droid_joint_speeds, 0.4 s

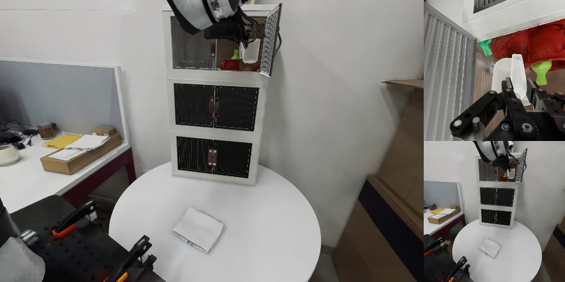R joints 150 -23 -151 -95 -39 168 31, 831 -39 682, 81 -7 -58, 9 100 1, 24. Camera 22 -378 624, 80 46 -40, 51 -86 3

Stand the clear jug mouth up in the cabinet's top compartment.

[-0.20, -0.35, 0.34, 0.23, -0.03, -0.05, -0.13, 1.00]
